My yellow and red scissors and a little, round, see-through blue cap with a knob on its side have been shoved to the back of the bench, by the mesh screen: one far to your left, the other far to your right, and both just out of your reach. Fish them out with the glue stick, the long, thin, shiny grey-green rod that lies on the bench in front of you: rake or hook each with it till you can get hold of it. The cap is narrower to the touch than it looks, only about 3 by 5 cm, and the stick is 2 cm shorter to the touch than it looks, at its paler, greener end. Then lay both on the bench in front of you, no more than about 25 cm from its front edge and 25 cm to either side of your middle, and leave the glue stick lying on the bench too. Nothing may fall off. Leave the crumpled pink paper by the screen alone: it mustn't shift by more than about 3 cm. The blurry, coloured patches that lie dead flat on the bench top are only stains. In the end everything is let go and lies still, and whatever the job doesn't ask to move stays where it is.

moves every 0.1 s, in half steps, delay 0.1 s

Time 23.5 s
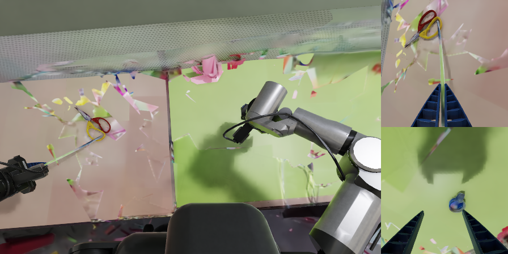C574 R553735325512598513426500568067e589644273 L361727283527583549530541414006e381666197

L484504471498514500495
L491502482498508500495
L496500496
hold
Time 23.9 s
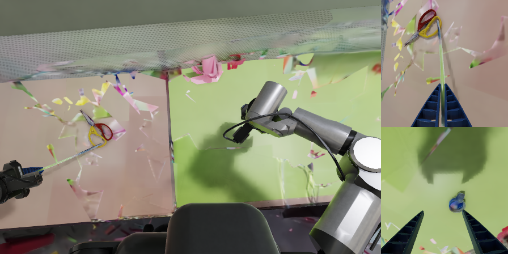C574 R553735325512598513426500568067e589644273 L359727280530584546524540412006e379663197

hold
hold
L497470512500498500495
L495442524
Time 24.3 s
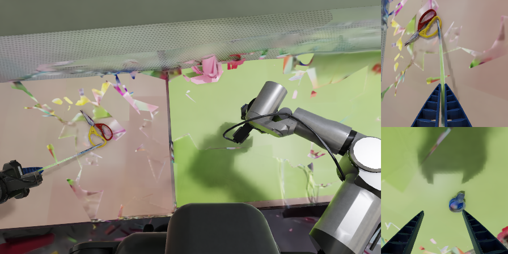C574 R553735325512598513426500568067e589644273 L359726280530584546525539412006e379662197

L498456530506486492495
L502486530507474484495e498488494
L503518524509464479495e505504484
L501534516507460478495
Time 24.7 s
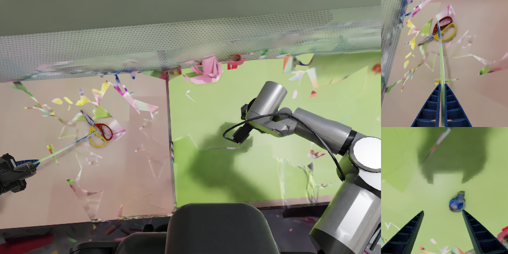C574 R553735325512598513426500568067e589644273 L358721287529579555543541419006e379661197

L507540516509460476495
L505536522511460475495
L505536522511460475495
L505536522511458475495
